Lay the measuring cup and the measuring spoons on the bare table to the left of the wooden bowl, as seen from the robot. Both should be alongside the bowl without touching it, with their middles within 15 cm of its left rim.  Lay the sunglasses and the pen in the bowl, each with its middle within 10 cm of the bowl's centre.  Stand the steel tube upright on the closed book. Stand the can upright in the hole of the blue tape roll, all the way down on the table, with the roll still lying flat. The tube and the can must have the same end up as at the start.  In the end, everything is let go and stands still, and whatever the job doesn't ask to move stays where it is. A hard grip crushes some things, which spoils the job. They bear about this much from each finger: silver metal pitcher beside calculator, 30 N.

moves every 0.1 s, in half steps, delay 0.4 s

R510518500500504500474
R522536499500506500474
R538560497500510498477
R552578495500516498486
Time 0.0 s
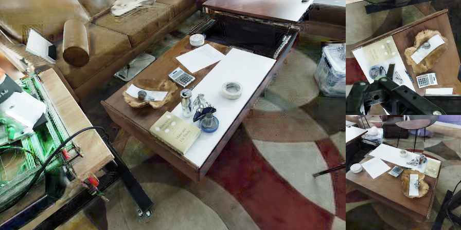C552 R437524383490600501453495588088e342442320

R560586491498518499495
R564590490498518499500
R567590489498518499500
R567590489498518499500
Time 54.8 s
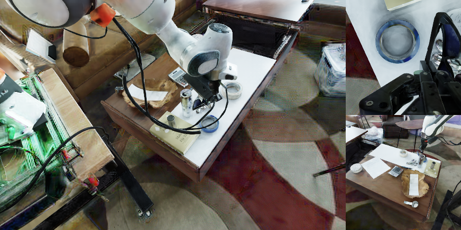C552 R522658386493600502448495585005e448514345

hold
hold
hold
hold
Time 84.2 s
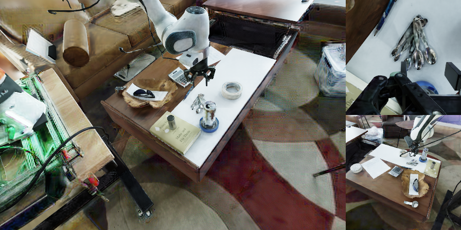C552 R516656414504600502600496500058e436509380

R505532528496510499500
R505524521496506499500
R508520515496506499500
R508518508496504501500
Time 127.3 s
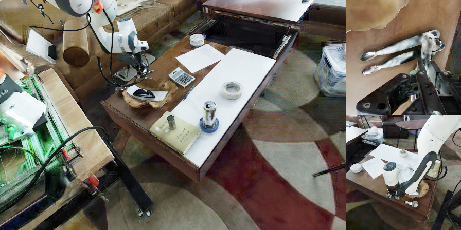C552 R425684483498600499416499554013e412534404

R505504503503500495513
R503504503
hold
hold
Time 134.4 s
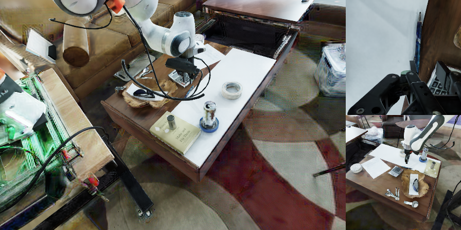C552 R501666434500600501413499549034e441522372

R499564496
R501576498
R504582501
R507582504
R510570506
R512556507
R514540507
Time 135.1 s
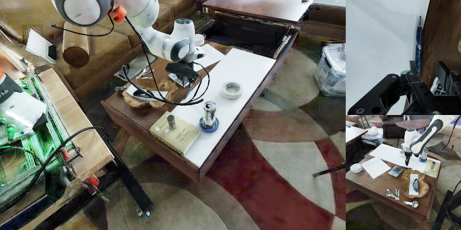C552 R500673433498600501413498549034e440528372

R514526507
R512516507e482526519
R510510506e484518518
R509506504
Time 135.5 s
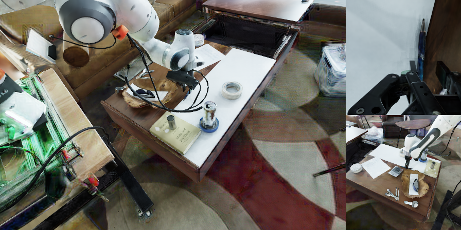C552 R499683433498600501413498550034e438538372

R509502504497498495500
R508502500497498497466
R508502498497498497466
R508502498497498497469
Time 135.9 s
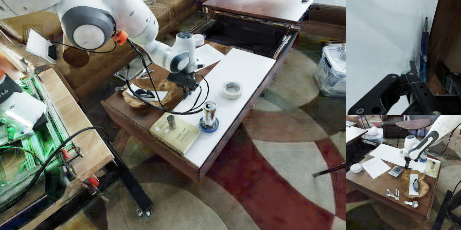C552 R500686433498600502413497550034e436542373

R506502499497498497478
R504500499498498499487
R502500500500500498492
R500500500500500500492
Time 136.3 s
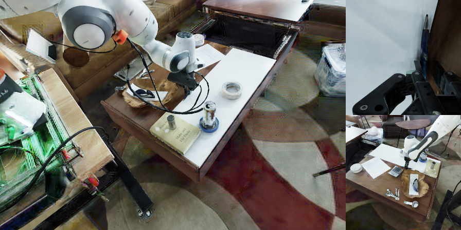C552 R500686434498600501413498550022e436543374

R500500498500500500492
hold
hold
hold
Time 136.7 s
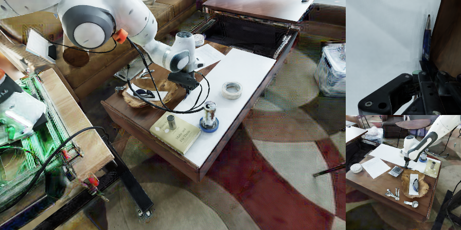C552 R501686434500600500413500549008e435543375

hold
R500486498
R500472498
R500442498
R498414499
R495388497
R490374492
R483400488
R477432483
R471462483
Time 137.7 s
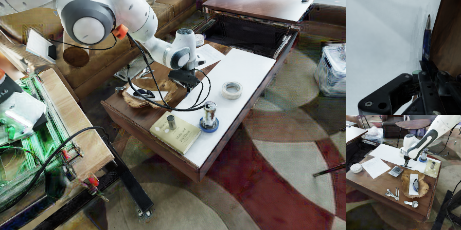C552 R503682435501600500412500548008e436539375

R471480483
R476486487
R483486490
R483486490
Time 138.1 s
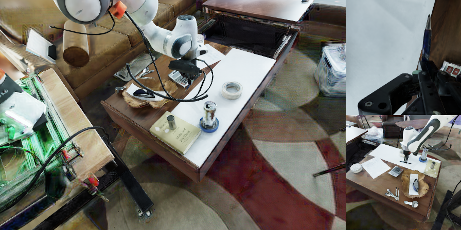C552 R504670435501600500412500548008e439527375

R479494489
R475502490
R476510494
R485512498
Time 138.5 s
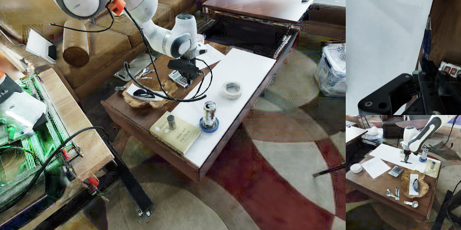C552 R504668435501600501413500549008e440525374

R494508501
R503504503
R507502504
R507502504
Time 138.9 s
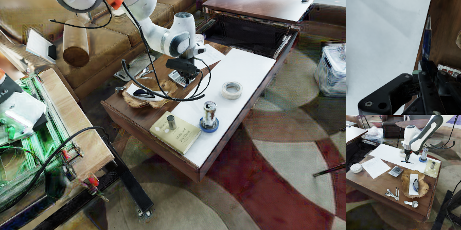C552 R501667433500600500413500549008e440521374

R507502504
R505502505
R505502505
R505502505
R503504503
R501504504
R499506502
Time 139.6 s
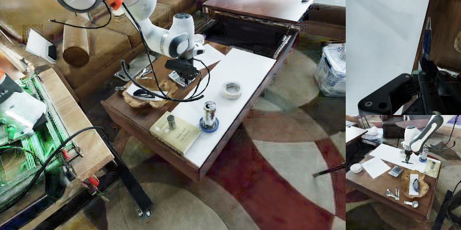C552 R500667433500600500413500549008e440521374

R499506502
R500506500
R500504500
hold
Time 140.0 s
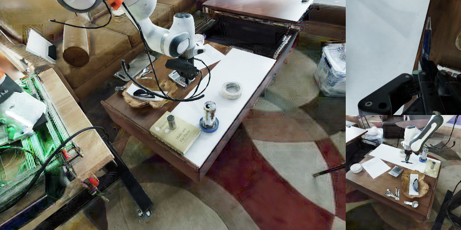C552 R501667433500600500413500549008e440521374

hold
hold
hold
hold
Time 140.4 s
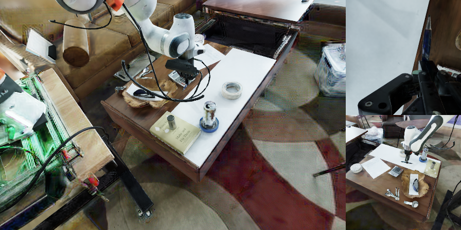C552 R501667433500600500413500549008e440522374

hold
R482500500500512500492
R464500503500524500492
R442500508500540500492
R424498511500548500492
R418492508498554499492
R416484500498556499492
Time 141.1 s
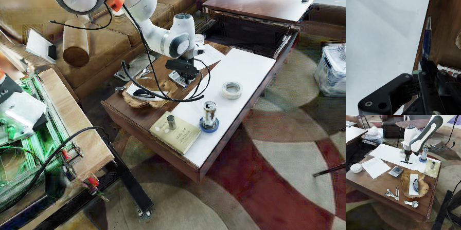C552 R501667434500600500413500549008e440522374

R419476496498558499492
R419472491498560499492
R421472489498560499492
R422472486498560499492
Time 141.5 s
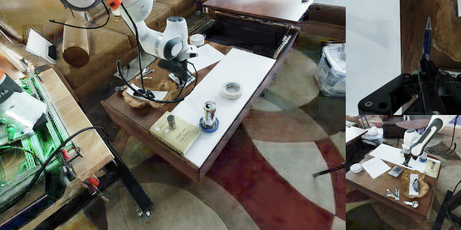C552 R492671437499600501426499567008e438521377

R422472484498560499492
R424472484498560499492
R424472484498562499492
R426470483497562497492
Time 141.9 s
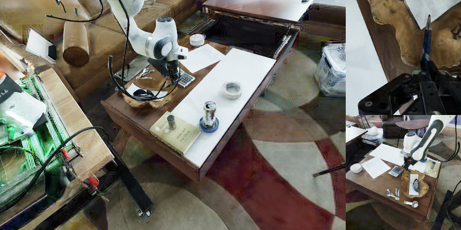C552 R480671440499600501446498584008e435516383

R428470483497562497492
R428470483497562497492
R430470482497562497492
R432470482497562497492
